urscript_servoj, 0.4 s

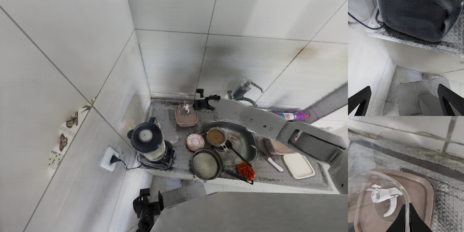R joints -27 -44 53 82 -88 -30 -21, 636 -223 269, 52 29 -81, 5 -95 -31, 5. L joints -57 10 -9 -124 3 26 -6, 189 168 257, 64 -9 -76, -13 -99 1, 89. Torso joints -46. Base. Head -15 60. Camera 175 43 1035, 48 -12 -87, -26 -97 0
servoj([-0.4761, -0.7747, 0.9314, 1.4295, -1.5387, -0.5155, -0.3603]) # right
rq_move(241) # right
servoj([-0.9962, 0.1696, -0.1510, -2.1609, 0.0562, 0.4462, -0.1044]) # left
rq_move(2) # left
set_torso([-0.046])
set_base([0.000, 0.000, 0.0000])
set_head([-0.2644, 1.0559])

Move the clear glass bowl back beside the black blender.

servoj([-0.4731, -0.7842, 0.9235, 1.4582, -1.5514, -0.5217, -0.3857]) # right
rq_move(255) # right
set_base([0.000, 0.000, 0.0003])
set_head([-0.2643, 1.0572])
